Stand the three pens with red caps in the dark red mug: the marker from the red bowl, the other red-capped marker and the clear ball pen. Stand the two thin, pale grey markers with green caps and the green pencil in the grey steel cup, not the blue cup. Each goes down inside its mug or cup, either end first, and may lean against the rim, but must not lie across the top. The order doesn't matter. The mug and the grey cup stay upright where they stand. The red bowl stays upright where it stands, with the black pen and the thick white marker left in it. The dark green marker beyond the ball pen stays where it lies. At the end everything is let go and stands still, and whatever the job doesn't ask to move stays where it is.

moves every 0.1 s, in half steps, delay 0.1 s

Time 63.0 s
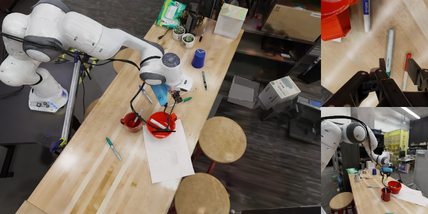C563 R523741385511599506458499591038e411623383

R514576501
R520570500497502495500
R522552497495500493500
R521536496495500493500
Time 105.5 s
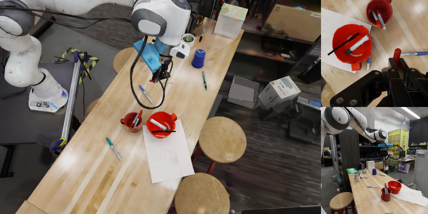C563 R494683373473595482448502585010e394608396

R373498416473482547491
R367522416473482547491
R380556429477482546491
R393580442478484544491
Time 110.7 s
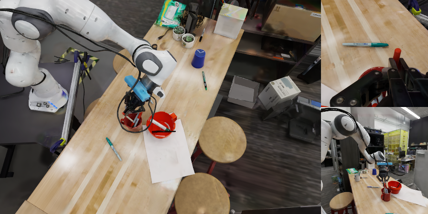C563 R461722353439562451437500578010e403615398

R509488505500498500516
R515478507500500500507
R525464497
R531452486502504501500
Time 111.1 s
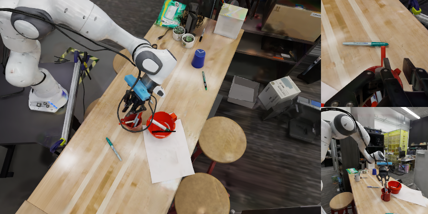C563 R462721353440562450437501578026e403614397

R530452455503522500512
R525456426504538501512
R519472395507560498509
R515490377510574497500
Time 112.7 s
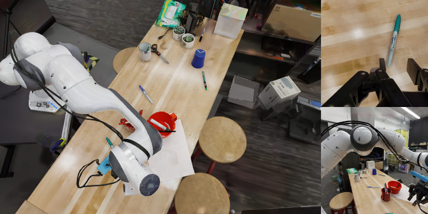C563 R458732303457580541567498574038e412638358

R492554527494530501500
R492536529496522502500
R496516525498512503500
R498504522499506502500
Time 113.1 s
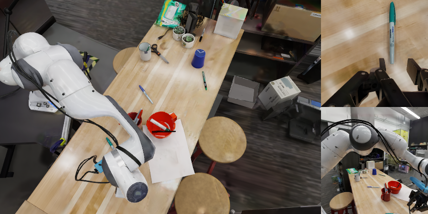C563 R456741304465582546579499561038e411638357

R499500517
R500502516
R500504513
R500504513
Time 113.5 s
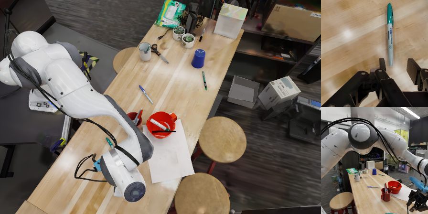C563 R456740305467582547580499560038e411636358

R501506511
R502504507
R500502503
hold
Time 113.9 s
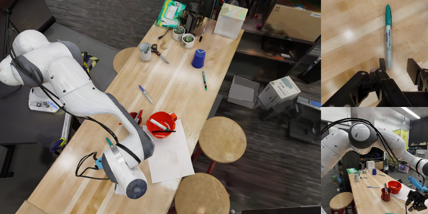C563 R457741307465582546580500560038e411636359

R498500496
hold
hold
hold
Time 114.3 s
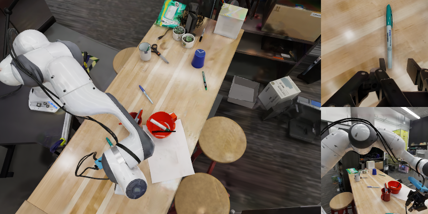C563 R456741306465582546580500560038e411636360

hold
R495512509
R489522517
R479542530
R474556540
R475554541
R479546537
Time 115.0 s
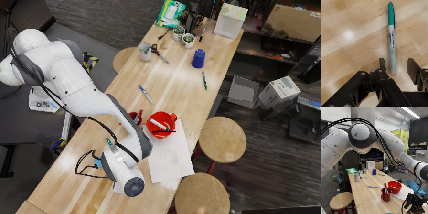C563 R454748309466582546581501559038e412636361

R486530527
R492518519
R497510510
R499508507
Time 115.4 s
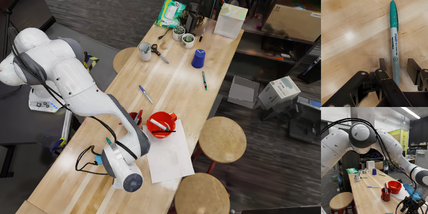C563 R451754313465581546581502559038e412635362

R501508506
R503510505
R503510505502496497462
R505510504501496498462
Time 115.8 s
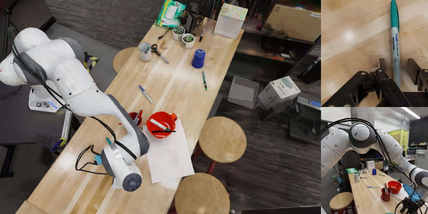C563 R451755313465582546581501558037e412635362

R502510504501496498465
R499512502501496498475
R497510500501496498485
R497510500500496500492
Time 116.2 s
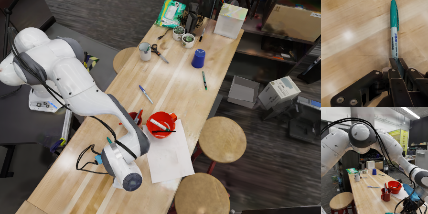C563 R452755313466582547581500558009e412635362

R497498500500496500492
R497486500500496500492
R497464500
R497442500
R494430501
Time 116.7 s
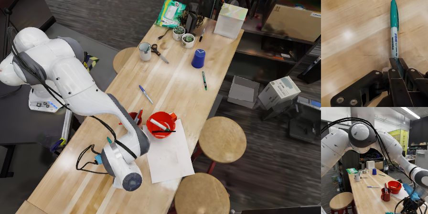C563 R452753313467582546581500558009e412634362

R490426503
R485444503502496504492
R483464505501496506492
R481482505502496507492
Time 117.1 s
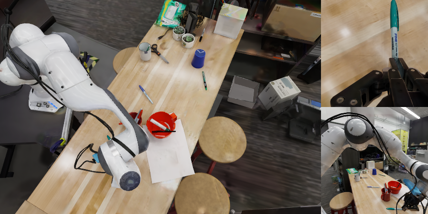C563 R454745313469583546581498558009e410631363

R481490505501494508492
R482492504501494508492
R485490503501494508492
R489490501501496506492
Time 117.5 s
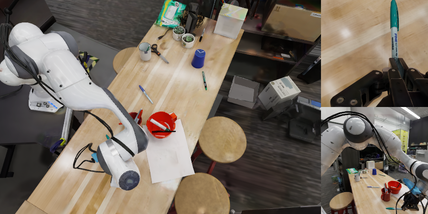C563 R452744313468583546581498559009e409630364

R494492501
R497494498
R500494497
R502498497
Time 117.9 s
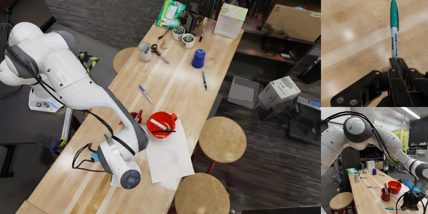C563 R451744314466582546580500560009e409630364

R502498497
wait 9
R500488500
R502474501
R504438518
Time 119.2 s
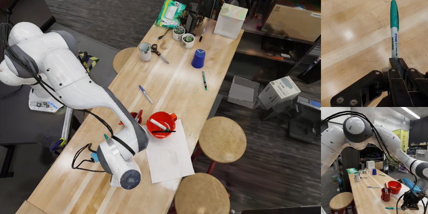C563 R451742313466582546580500560009e409629364

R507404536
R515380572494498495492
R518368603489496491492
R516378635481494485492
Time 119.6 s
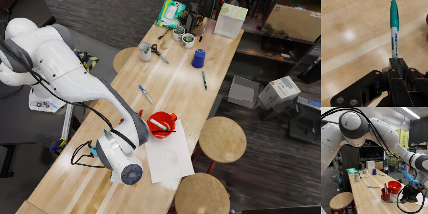C563 R454730317466582545580500560009e405624368

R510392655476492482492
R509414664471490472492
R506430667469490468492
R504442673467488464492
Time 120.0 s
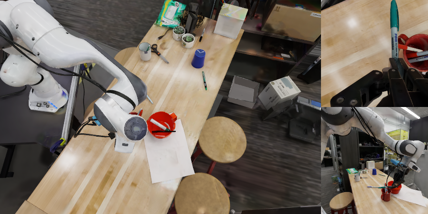C563 R460712337469589533577503564009e391609381

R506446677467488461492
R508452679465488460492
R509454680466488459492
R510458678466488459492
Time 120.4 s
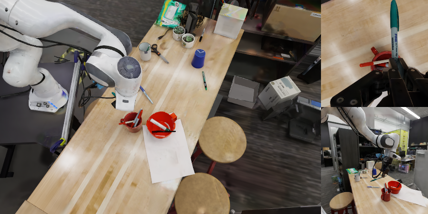C563 R464703362482597515572503569009e369599390

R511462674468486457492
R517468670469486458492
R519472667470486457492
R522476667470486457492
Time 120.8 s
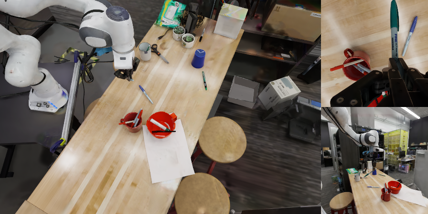C563 R468695389499600497568503574009e353597394

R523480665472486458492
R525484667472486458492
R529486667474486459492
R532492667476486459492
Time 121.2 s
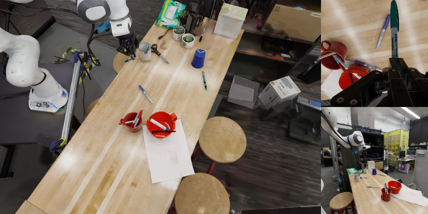C563 R472690415520596481563503578009e347597398

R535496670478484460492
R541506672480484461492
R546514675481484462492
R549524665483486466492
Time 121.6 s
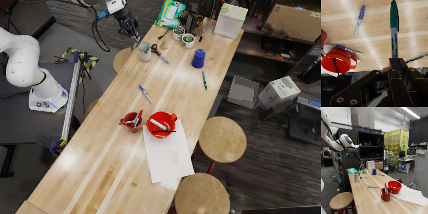C563 R475688440542585468558502582009e349598403

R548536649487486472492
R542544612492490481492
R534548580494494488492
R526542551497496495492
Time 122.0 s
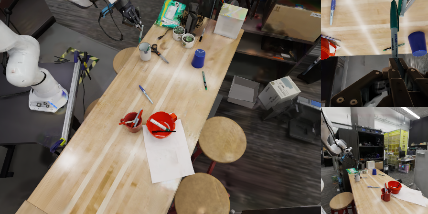C563 R479691460558574465552500585009e359598408

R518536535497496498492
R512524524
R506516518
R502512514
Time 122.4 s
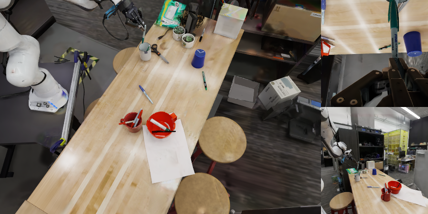C563 R482695463560571464552500586009e366599410

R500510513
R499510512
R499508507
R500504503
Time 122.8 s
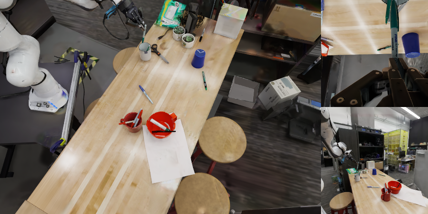C563 R482696465560572465551500586009e367599410

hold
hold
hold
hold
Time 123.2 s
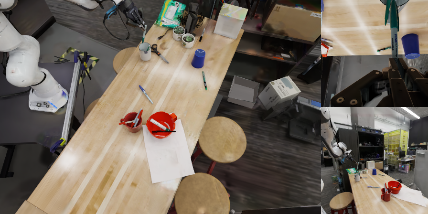C563 R482696465560572465551500586009e368600410

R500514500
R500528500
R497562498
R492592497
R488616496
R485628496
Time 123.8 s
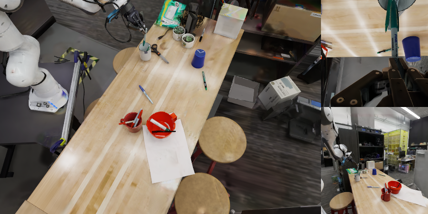C563 R483703465560571464551501586009e373601411

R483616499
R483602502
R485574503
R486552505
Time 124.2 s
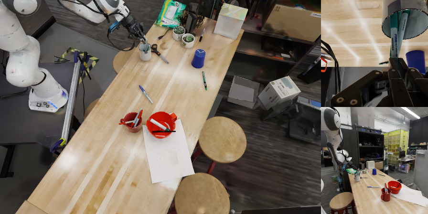C563 R482719464560571463551501586009e382604412

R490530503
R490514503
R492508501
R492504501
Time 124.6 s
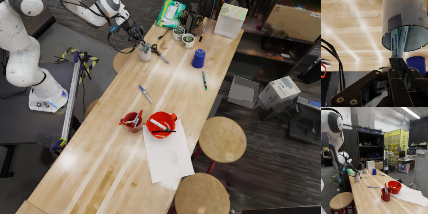C563 R481724464560571463551501586009e385605412

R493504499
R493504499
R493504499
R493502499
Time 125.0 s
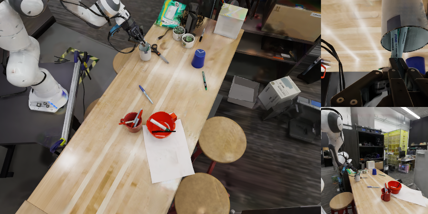C563 R481724465560572464551501586009e385605413

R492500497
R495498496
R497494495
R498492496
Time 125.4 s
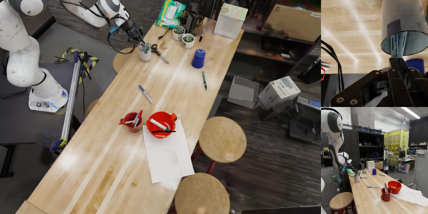C563 R480725465559572465551500586009e385605413

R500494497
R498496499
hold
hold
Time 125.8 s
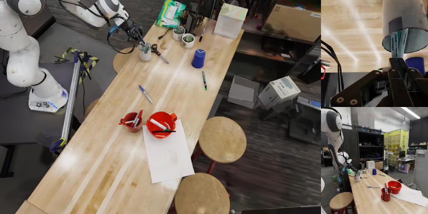C563 R480724464560572465551500586009e384605413

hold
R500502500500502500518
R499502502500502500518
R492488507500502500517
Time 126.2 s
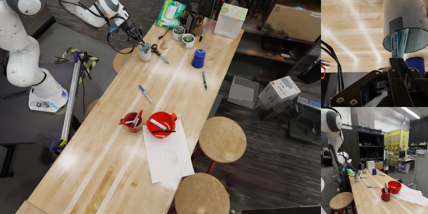C563 R480724464560572465551500586014e384605413

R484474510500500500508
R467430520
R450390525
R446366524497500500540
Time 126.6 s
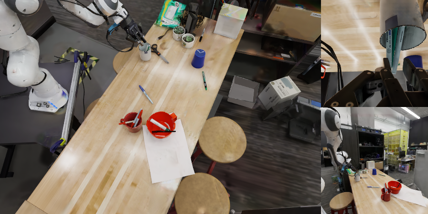C563 R479720467560572466551498586026e380604413

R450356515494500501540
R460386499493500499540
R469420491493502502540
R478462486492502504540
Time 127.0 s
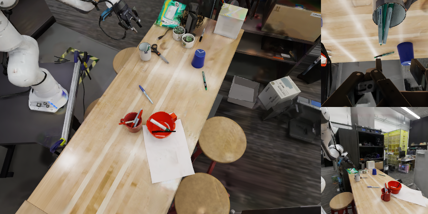C563 R474701471562571467550496586052e366599411

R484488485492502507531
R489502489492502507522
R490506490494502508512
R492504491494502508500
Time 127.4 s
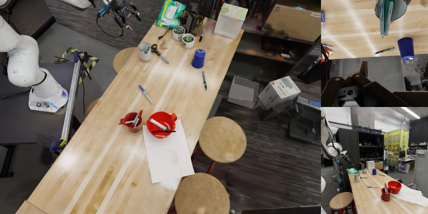C563 R472697471563571467550496586086e362599410

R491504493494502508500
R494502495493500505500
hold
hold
